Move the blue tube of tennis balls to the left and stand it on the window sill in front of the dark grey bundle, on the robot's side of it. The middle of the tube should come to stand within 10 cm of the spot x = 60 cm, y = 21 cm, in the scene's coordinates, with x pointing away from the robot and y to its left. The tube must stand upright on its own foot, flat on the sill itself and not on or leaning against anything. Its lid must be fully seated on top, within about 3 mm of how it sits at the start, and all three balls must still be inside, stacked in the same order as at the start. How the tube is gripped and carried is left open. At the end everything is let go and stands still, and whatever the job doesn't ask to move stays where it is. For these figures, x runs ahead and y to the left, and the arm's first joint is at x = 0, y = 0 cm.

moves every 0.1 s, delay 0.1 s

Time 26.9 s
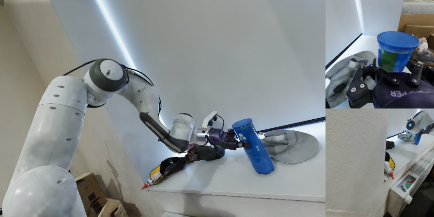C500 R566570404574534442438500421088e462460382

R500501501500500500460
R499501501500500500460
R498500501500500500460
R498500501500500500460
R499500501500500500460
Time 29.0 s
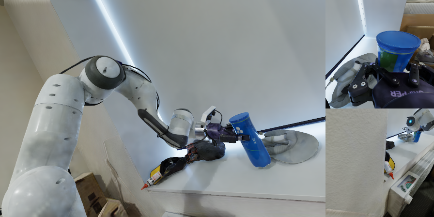C500 R568564406575535443439500420076e460457380

R495491493
R496494495
R498497498
hold
hold
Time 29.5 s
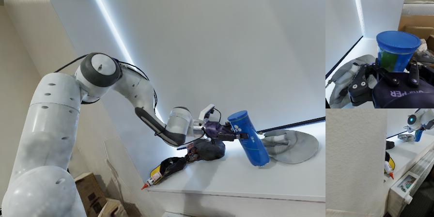C500 R566561404574535442438500421076e459455378

R501502501
R501502501
R501501502
R501501502
R501501502
R501501501
R501501501
R502502500
R502502500
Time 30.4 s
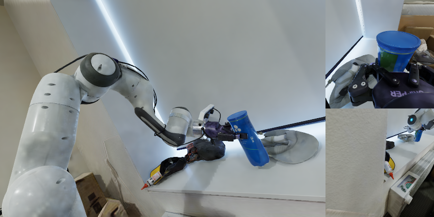C500 R566561404574535442438500421076e459455378

R502501501
R501501501
R501500502
R501500502
R502500502
R495499508500499499490
R488498515500497500490
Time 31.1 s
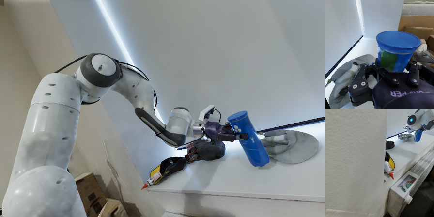C500 R566561404574535442438499421076e459455379

R473496529500494500490
R461495540500491500490
R448493549500488500490
R440491553501486500490
R436490553501485500490
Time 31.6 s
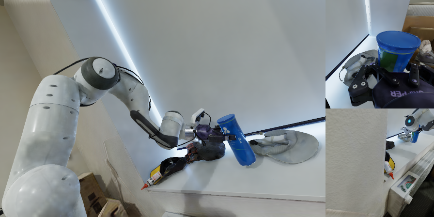C500 R557562419579534449446499416076e454455382

R435488551501485500490
R437488550501485499490
R438489550501484499490
R440491550501484499490
R441493551501484499490
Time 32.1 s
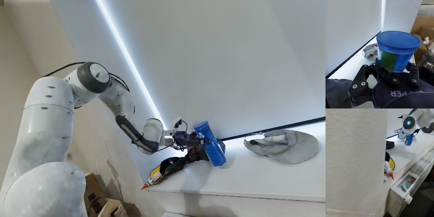C500 R533560442587535465463499407076e445453385

R443496551501484499490
R444498552501484498490
R453503547501485498490
R460508543501487498490
R474516533501490498490
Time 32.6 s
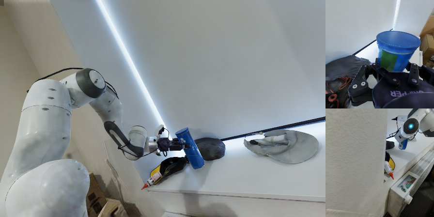C500 R511561462591536481480499402076e437453389

R485522525501493498490
R494523516501495498490
R500522511501497498490
R502516508501497498490
R502512507502498498490
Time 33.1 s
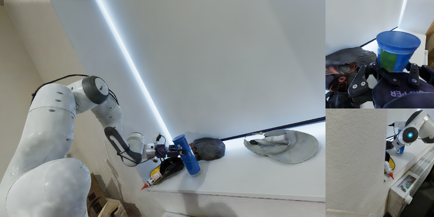C500 R504569468592536486486498401076e436458394

R502505507502498498490
R501503506502498498490
R501503505502497499490
R500503505502497499490
R500503505502497499490
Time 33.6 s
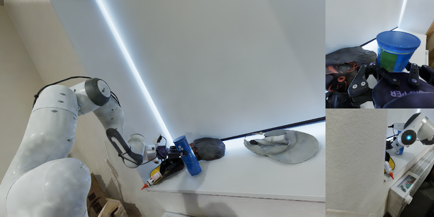C500 R505570469593535486486498401076e437459395

R500503504502497499490
R500503503
R499503502
R499503500
R499504499
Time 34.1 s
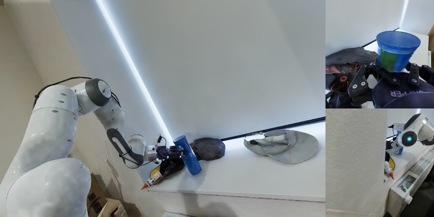C500 R505570470594534489488500401076e437460396

R499504498
R499504498
R499503498
R499503498
R498503498
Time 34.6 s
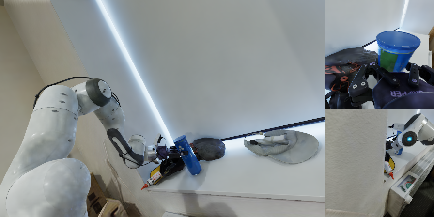C500 R505570470594534489488500401076e437460396

R498503498
R498503498
R498503499500500501514
R498503499499500501512
R498503499499500501512
R499501499499500500506
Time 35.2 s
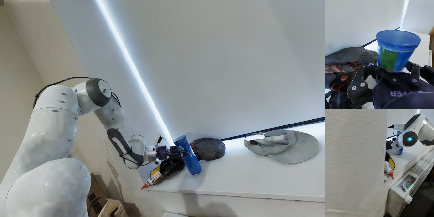C500 R505571470593535490489500401085e437460396

R502496500
R503494501
R503493501
R503493501
R503494502
R502494501
R502496501
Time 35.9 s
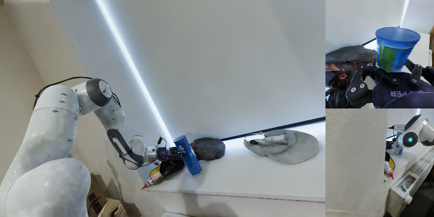C500 R505572470593535490489500401088e437460396

R494494500
R486492501499499500500
R470486502499497500500
R457480503499496500500
R448474500498495500500
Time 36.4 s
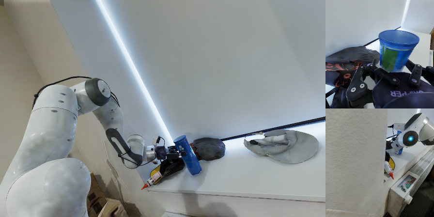C500 R502569472593535492491501400088e436459395

R445469498498495500500
R455470494498496500500
R466473492498497500500
R481483489
R490492488
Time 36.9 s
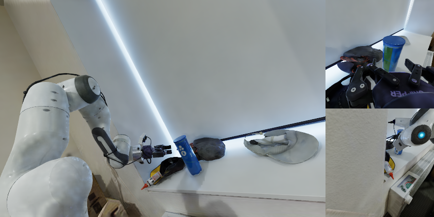C500 R486559475594534498497502400088e429453391

R495499488
R496502490
R496502491
R497500493
R497499496
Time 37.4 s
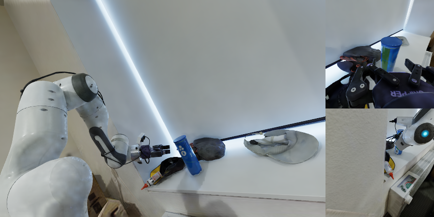C500 R485559473594534498497500400088e429451389

R498498498
R498499500
hold
hold
hold
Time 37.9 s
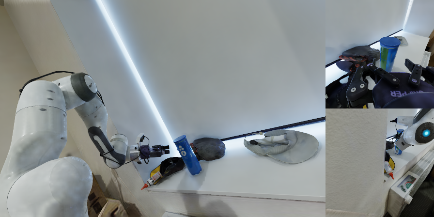C500 R484558472594534497497500400088e428451389

hold
hold
hold
hold
hold
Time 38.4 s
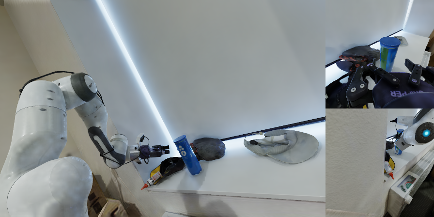C500 R484558472594534497497500400088e428451389

hold
hold
hold
hold
hold
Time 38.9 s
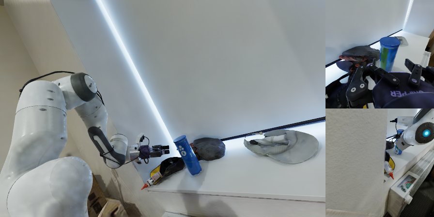C500 R484558472594534497497500400088e428451389

done
